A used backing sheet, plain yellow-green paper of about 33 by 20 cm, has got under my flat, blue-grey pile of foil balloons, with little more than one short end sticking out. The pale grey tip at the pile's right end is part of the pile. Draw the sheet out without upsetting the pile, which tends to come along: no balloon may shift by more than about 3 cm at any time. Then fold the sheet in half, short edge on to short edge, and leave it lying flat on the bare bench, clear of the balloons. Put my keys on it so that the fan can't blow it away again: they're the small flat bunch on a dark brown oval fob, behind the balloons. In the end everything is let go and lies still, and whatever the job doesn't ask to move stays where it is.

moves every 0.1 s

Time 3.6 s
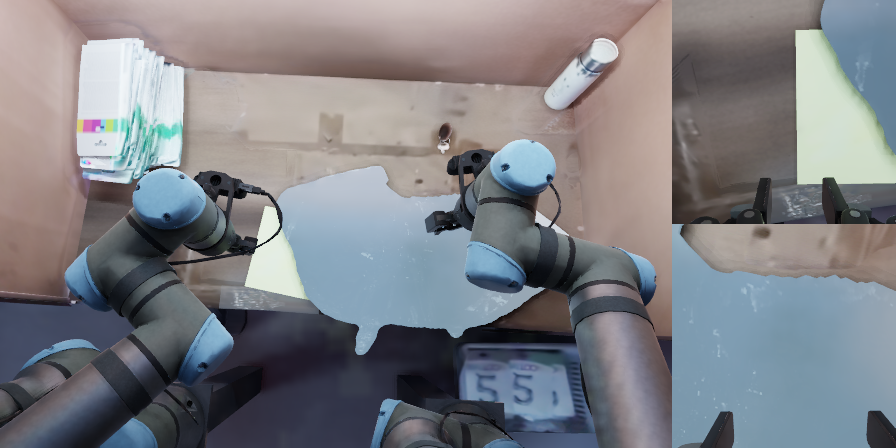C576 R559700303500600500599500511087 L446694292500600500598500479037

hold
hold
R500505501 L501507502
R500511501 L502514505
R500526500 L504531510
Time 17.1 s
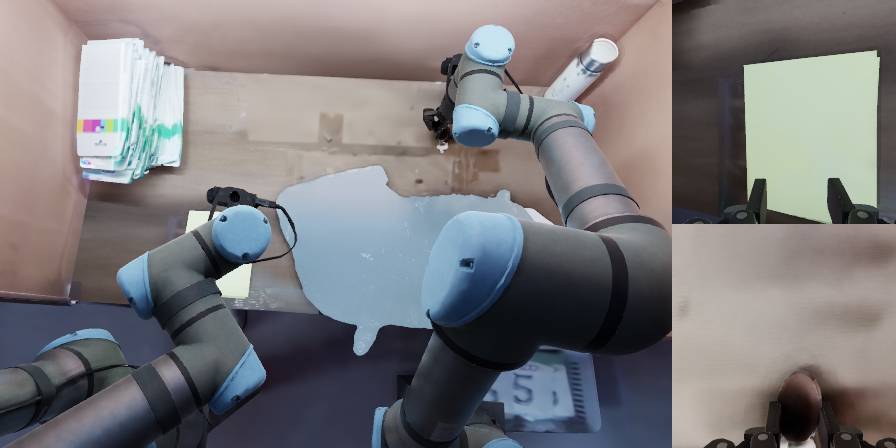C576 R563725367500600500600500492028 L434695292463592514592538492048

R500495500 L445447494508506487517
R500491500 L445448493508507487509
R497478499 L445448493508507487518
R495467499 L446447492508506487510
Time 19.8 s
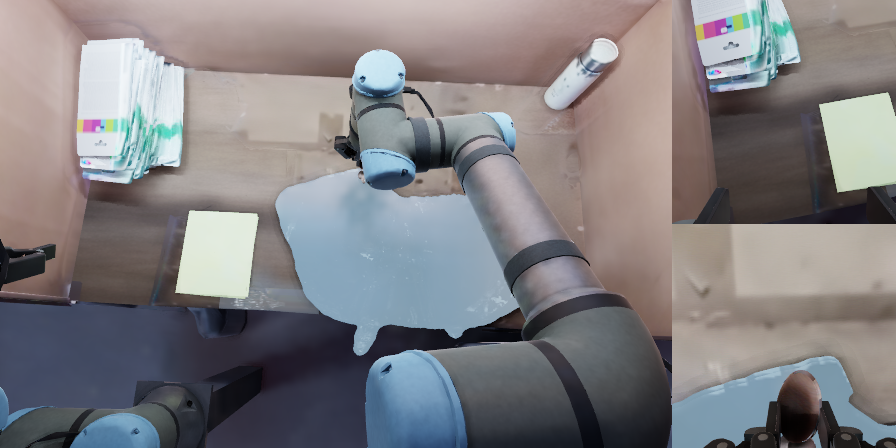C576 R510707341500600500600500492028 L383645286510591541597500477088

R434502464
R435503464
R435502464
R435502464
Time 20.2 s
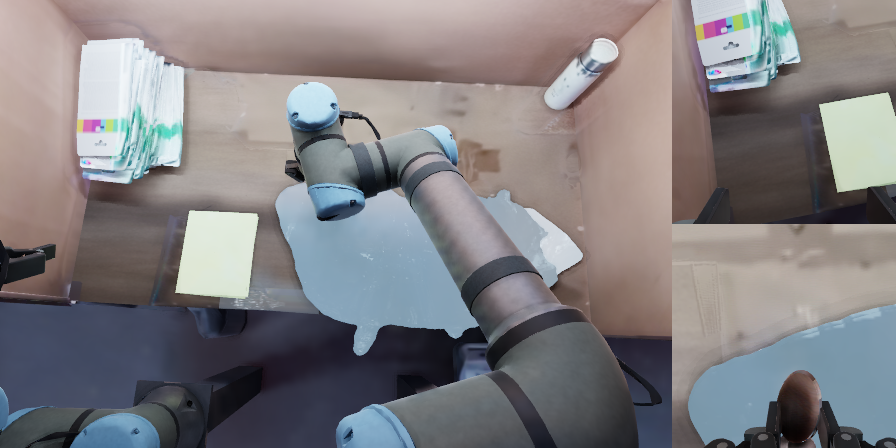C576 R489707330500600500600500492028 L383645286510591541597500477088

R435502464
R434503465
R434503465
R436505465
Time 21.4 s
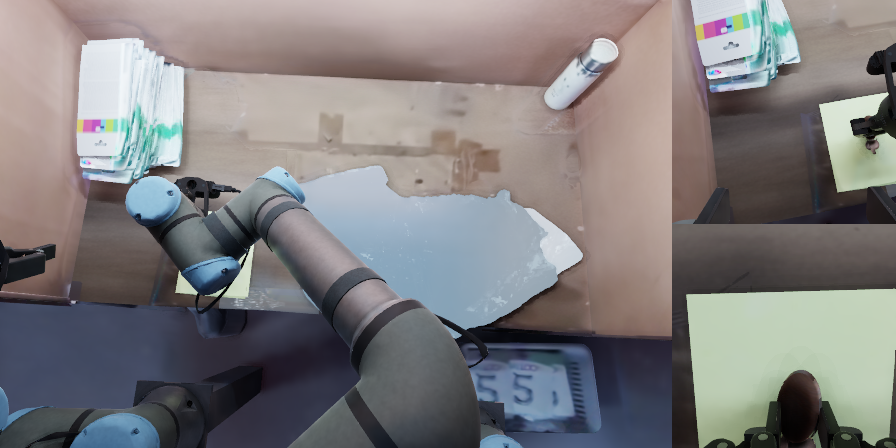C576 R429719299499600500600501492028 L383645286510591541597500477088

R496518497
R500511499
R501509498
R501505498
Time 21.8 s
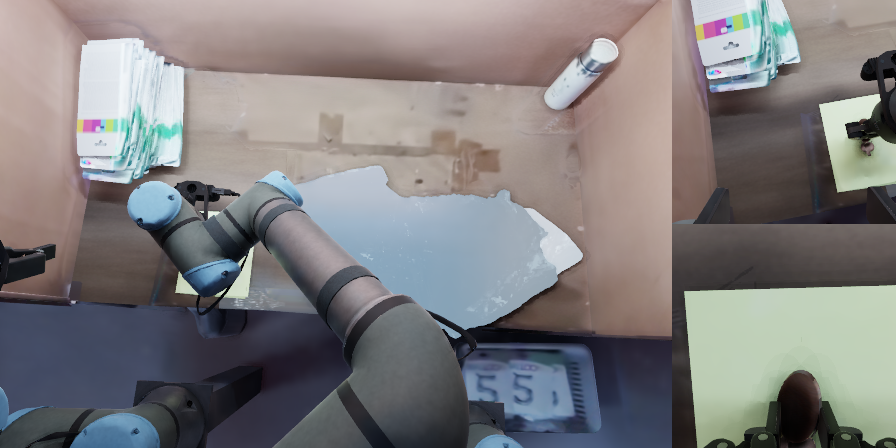C576 R428722299499600500600501492028 L383645286510591541597500477088

R501505498
R501503498
R501503499
R501502499
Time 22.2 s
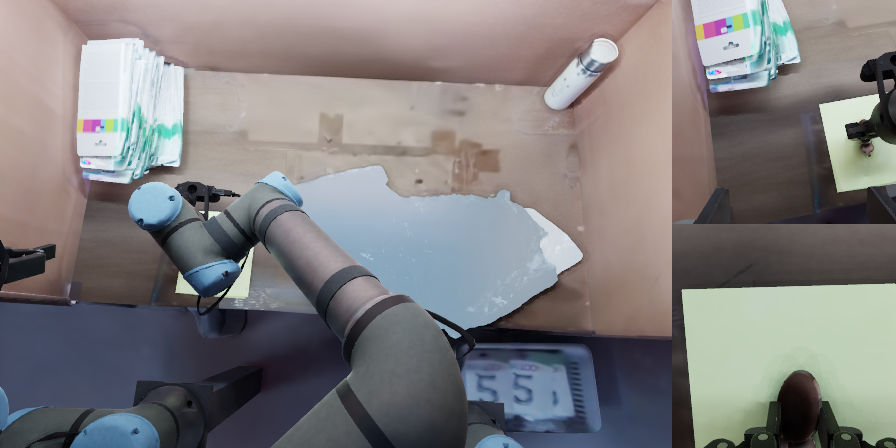C576 R428722298499600500600501492028 L383645286510591541597500477088

R501502499
hold
hold
hold
R500501501500500500528
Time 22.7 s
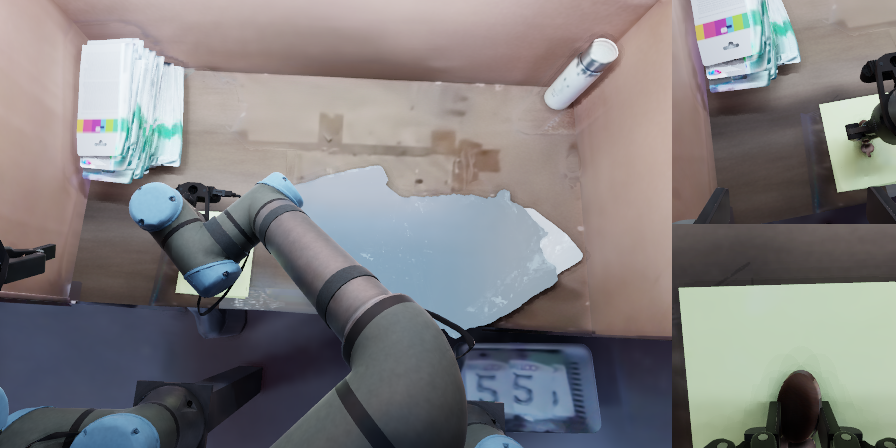C576 R428723298500600500600500492028 L383645286510591541597500477088

R500502500500500500528
R500501500500500500528
R500500501500500500520
R500494500500500500507
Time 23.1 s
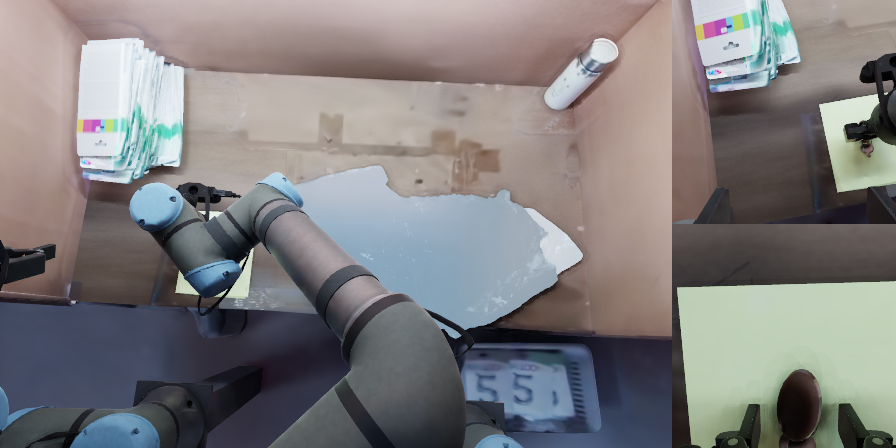C576 R428723298500600500600500492055 L383645286510591541597500477088

R500488500
R502473501
R504462501
R519456499501500500510
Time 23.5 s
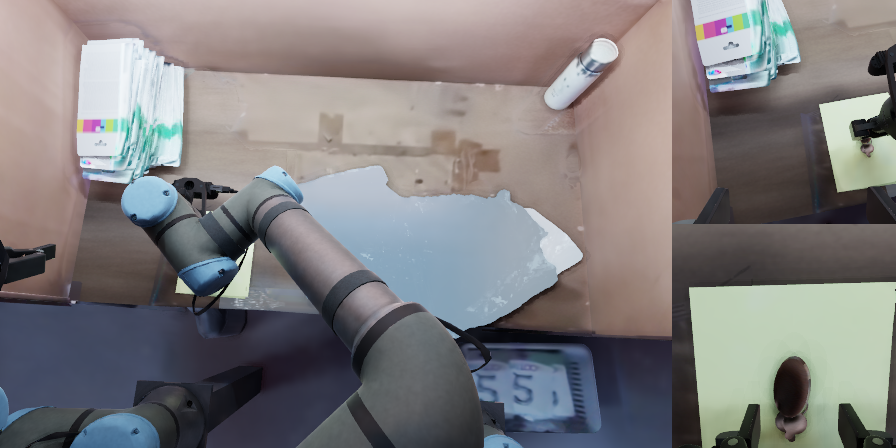C576 R430714298500600499600500492056 L383645286510591541597500477088

R533457497501500500510
R551460494501500500516
R559462493500500500507
R565463492500500500513
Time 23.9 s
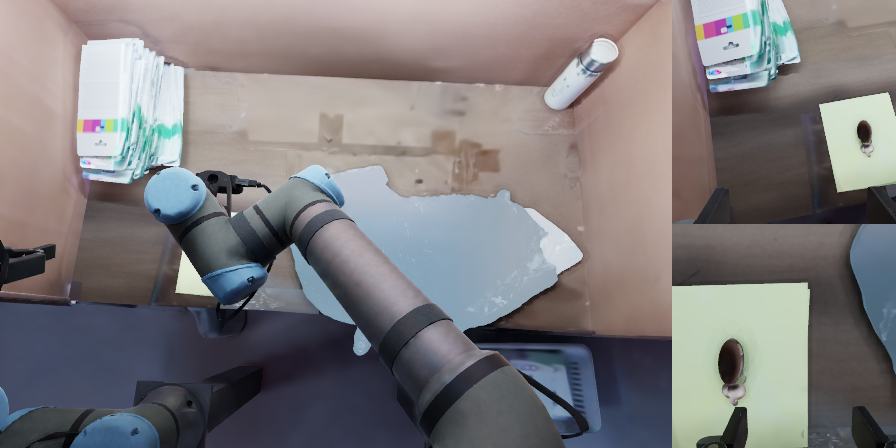C576 R448700295500600500600500492072 L383645286510591541597500477088

R565462493500500500507
R565463492500500500513
R565463492500500500507
R562465492501500500509
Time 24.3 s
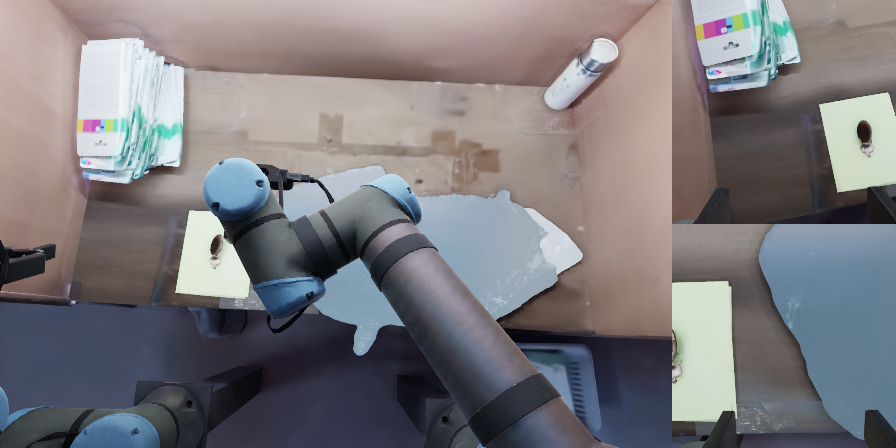C576 R469688292500600499600500492085 L383645286510591541597500477088

R559466493
R545475494
R532482496
R515492498
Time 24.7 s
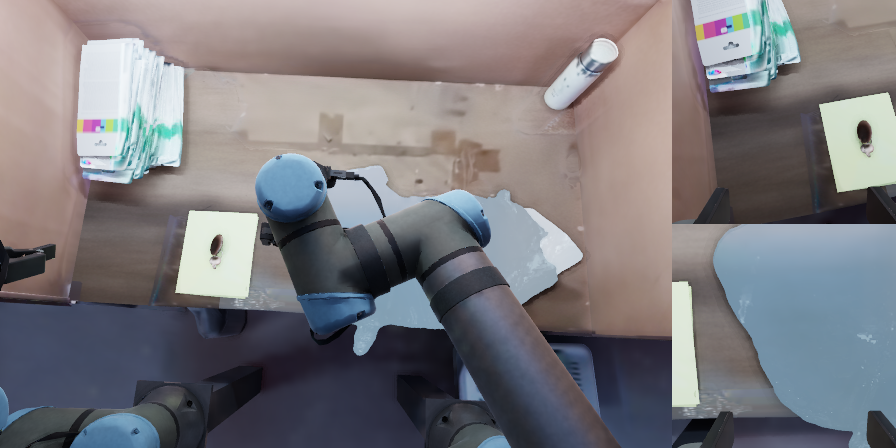C576 R486679290500600500600500492087 L383645286510591541597500477088

R507496500
hold
hold
hold
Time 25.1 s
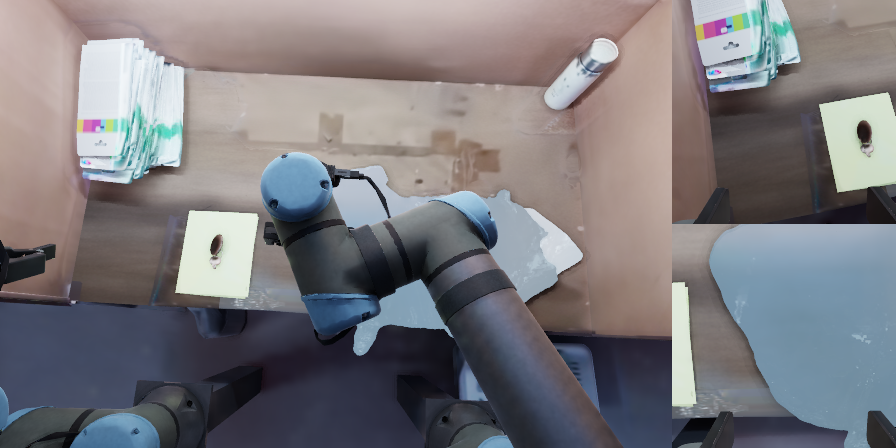C576 R488678290500600500600500492087 L383645286510591541597500477088

hold
hold
hold
hold
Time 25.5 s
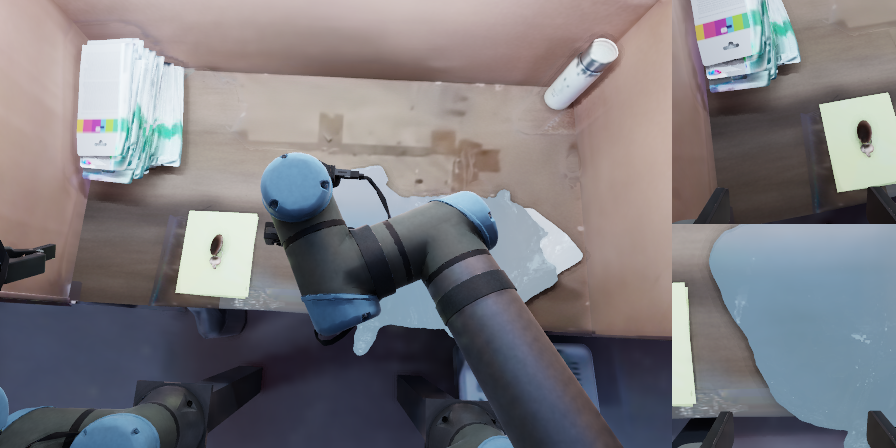C576 R488678290500600500600500492087 L383645286510591541597500477088

hold
hold
hold
hold
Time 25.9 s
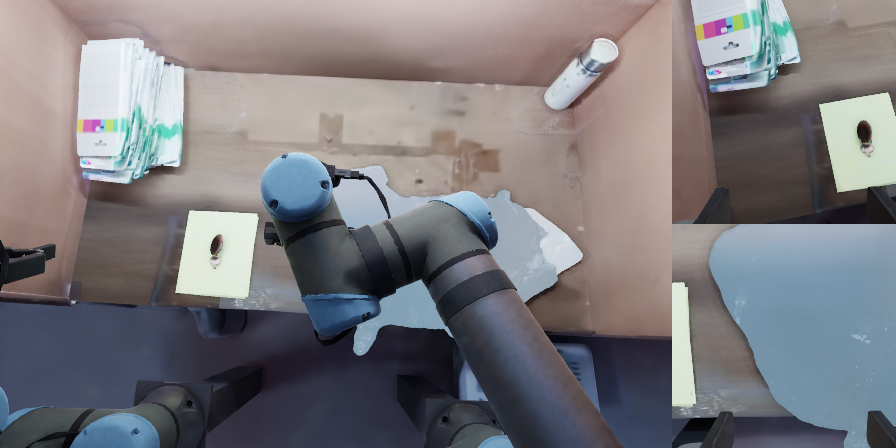C576 R488678290500600500600500492087 L383645286510591541597500477088

done
